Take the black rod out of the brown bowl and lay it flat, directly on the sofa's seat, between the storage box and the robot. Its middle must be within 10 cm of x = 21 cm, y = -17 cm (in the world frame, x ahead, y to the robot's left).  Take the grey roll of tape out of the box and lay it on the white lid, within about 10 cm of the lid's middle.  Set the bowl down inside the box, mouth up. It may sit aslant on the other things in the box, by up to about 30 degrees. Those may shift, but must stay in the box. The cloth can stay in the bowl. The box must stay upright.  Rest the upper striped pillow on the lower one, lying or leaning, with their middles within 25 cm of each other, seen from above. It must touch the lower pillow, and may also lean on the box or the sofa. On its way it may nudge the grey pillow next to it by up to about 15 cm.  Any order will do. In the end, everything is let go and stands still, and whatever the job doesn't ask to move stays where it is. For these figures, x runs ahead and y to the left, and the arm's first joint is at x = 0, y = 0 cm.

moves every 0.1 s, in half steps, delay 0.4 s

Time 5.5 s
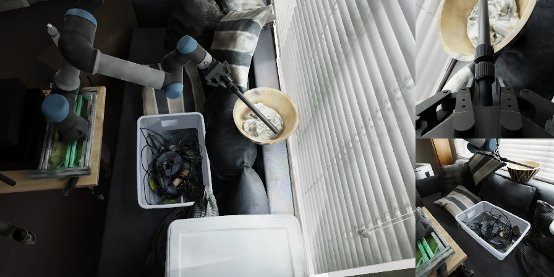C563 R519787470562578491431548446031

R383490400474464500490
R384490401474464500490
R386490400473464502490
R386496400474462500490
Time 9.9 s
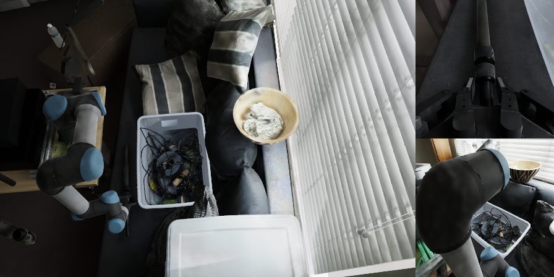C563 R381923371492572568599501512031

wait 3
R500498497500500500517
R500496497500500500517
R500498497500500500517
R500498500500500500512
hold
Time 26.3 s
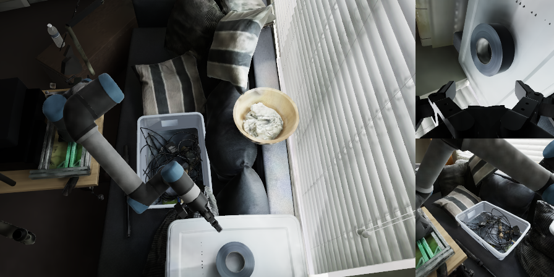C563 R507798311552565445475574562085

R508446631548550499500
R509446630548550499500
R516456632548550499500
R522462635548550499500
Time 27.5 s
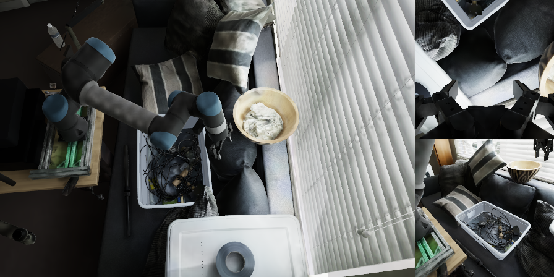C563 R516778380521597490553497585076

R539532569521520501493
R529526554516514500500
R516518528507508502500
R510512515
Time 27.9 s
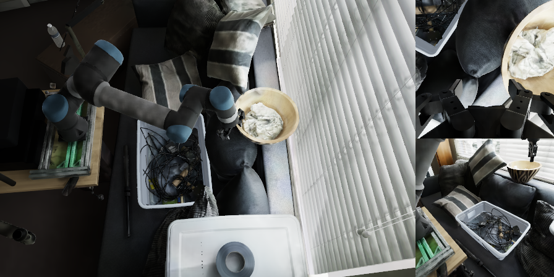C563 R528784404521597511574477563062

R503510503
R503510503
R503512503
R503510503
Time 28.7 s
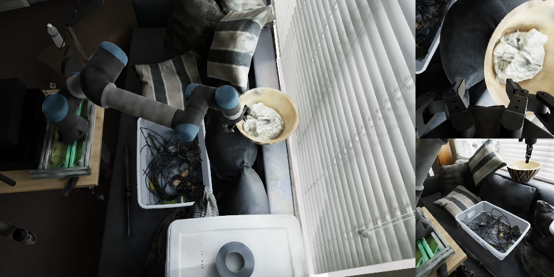C563 R532786410522596516578473556060

hold
hold
R505520506
R510540509
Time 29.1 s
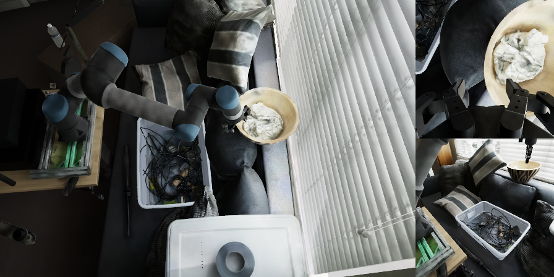C563 R532787411522596516578473556060

R521576516
R527594519
R528602521
R524594519
R516574513
R510558509
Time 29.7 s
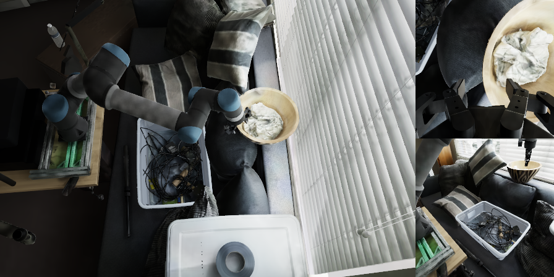C563 R535795412522596516578473556060

R504532505500500500460
R501518504501500502460
R498506501501500502460
R498504501501500502460
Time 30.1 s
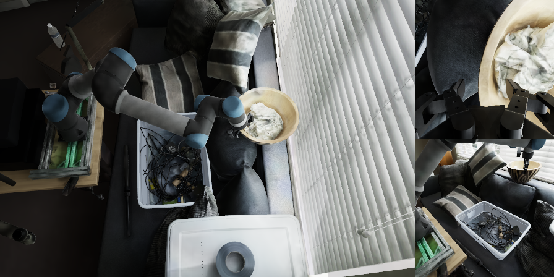C563 R539811416522596516578473556060

R498504501500500500472
R498502501500500500481
R499502498500500500485
R499502498500500500485
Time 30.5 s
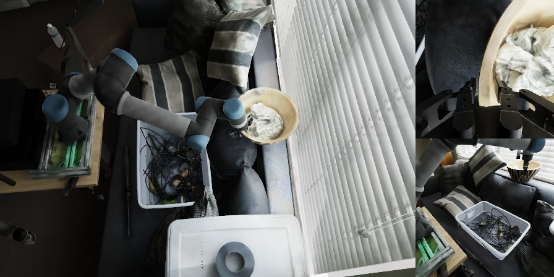C563 R539813416522596516578473556019

R499502498500500500485
hold
hold
hold
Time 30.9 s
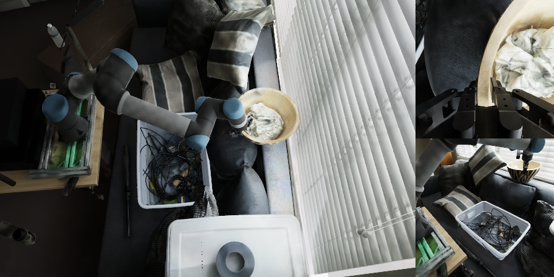C563 R539813416522596516578473556015

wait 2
R496492480
R496484461
R493458457
R493438464
R481414474502500499490
R474402475503498495490
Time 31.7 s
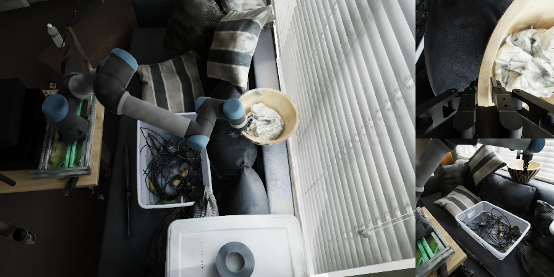C563 R539813415522596516578473556015

R433400473507494486490
R402408470512490480490
R367430465512486480490
R361450464510482484490
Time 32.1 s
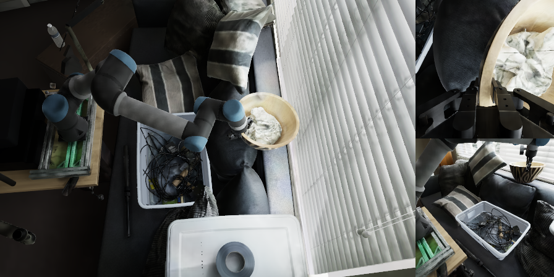C563 R536802409521596517578473556015

R352474462504478489490
R352484462502476493490
R352494462499476496490
R353496464499476496490
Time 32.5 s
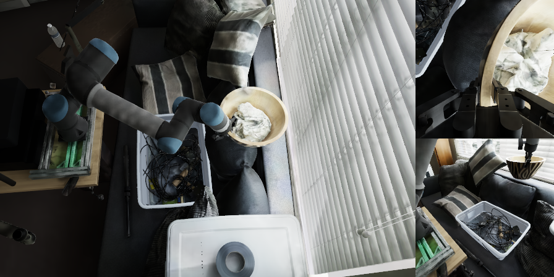C563 R518793404527593525572463559015

R354508465499476496490
R354516465499476496490
R359538469500478497490
R364550470500478497490
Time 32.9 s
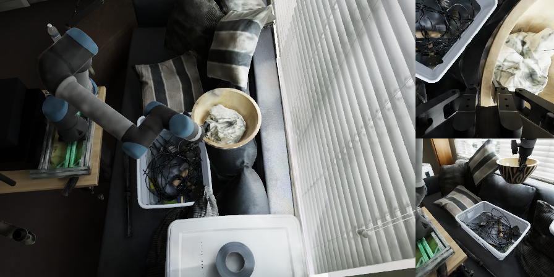C563 R491793398525592531561460568015

R380576478500480497490
R392590480499482496490
R412612488497486497490
R421622490499486498490
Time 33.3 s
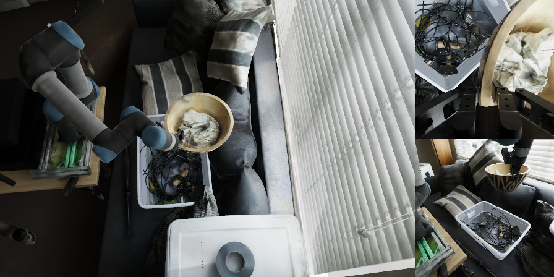C563 R464800392521592534550460576015

R440632493499488498490
R447638492500490497490
R464644494500494497490
R472648495
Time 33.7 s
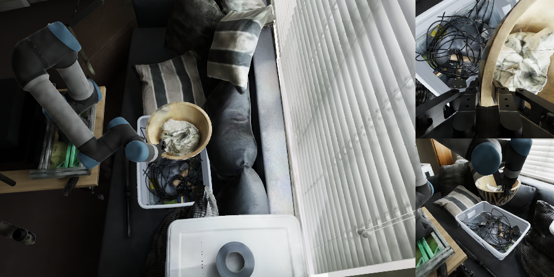C563 R444821390517592537541460582015

R487650497
R493652498
R500642497
R500632497
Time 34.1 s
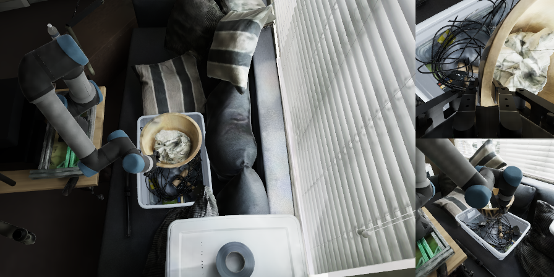C563 R436848389515591538536459584016

R502598499
R502576499
R502550496
R502544496
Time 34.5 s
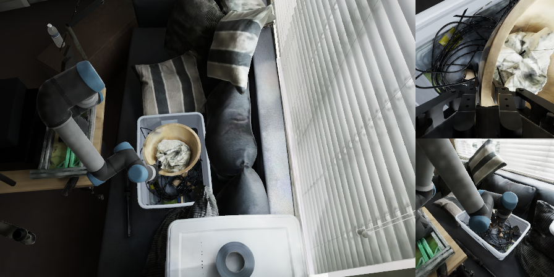C563 R435871389515591538536459584016

R503524495
R505510496
R503498497
hold
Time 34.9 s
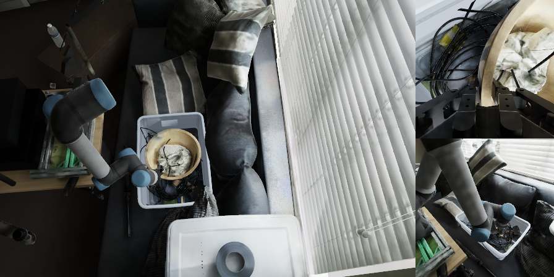C563 R435885389515591538536459584016

hold
hold
hold
hold
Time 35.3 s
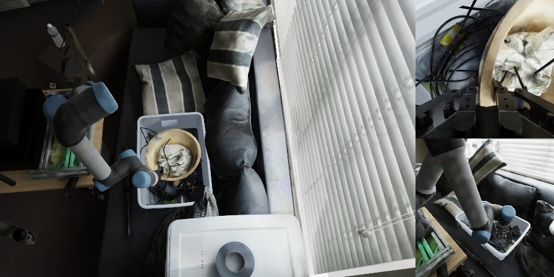C563 R435888389516591538536459584015

hold
R500498497500500500535
R500496497500500500535
R500496497500500500535
R502498499499500498526
R500500500498500501514
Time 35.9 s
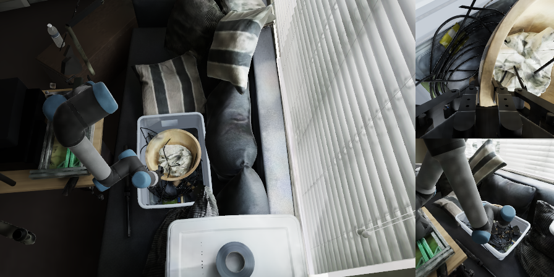C563 R435888389516591538536459584015

hold
hold
hold
hold
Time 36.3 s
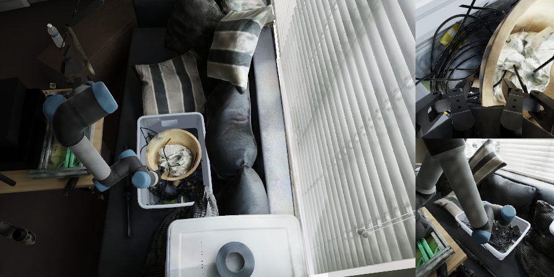C563 R435887388516591538536459584049

R495480491
R492460484
R488420473
R487398472
R489370478
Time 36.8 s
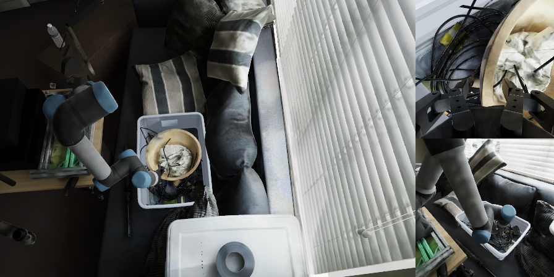C563 R435887388515591537536460584050

R493360485
R498350494
R500350497
R516356513503504503500
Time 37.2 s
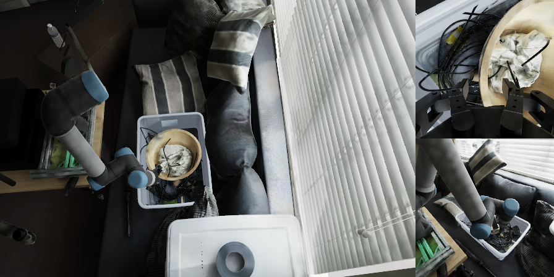C563 R433873384515591537536459584050

R532360526502508506500
R560378547506516511506
R575390559507520515506
R594414575510526518510
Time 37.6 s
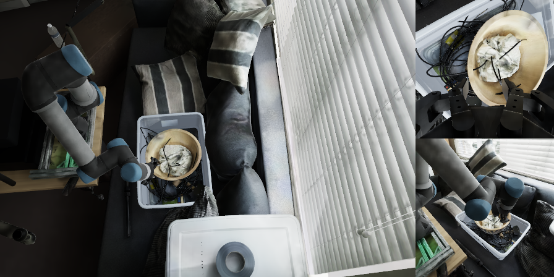C563 R433843383515591538537459584050

R602428582509526521500
R610446588511528522508
R611454590514528523500
R611458590514530523509
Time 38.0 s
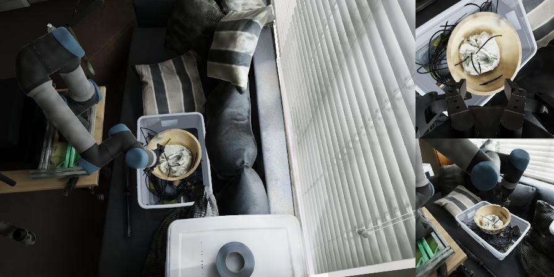C563 R443825391513591540548459578056

R612460591512530521505
R612460591511530522509
R611462593512530524500
R612460591512530524509
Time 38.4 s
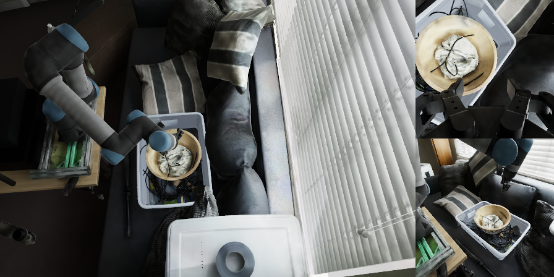C563 R463814407508589544566462565064

R612462591514530523505
R614466590512528521508
R617470587512526521500
R622478584509524521506
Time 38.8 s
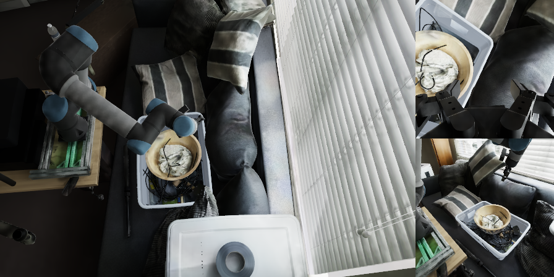C563 R483806423505587549581468549073

R626484580510522518500
R628496573507518515500
R633502569507516512500
R621510558505512512500
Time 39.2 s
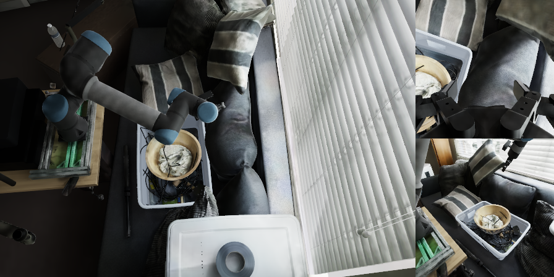C563 R504799439503583555592476531081

R609512550505510509500
R578514534502506506500
R559514527503504503500
R527510514
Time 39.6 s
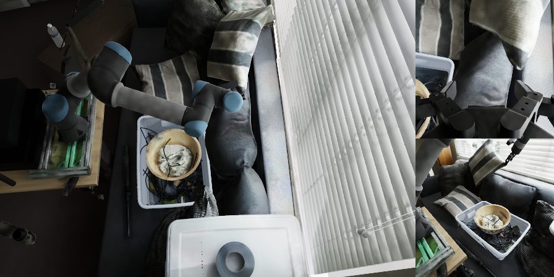C563 R527796451503581558597483519084

R512508508
R498510504
R500508503
R500504503
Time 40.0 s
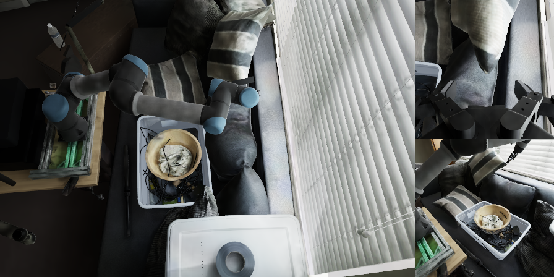C563 R541797457503580560598485515084

hold
R500504503
hold
hold
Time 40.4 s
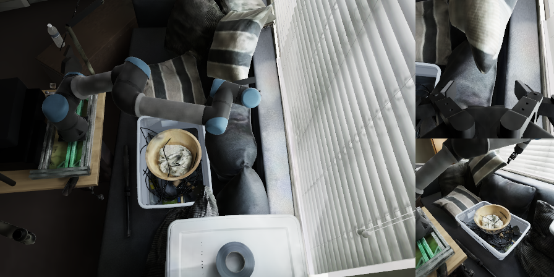C563 R542798457503580560598486515084

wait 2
R498514520
R498524538
R497534559
R498532567
R496530571500502500500
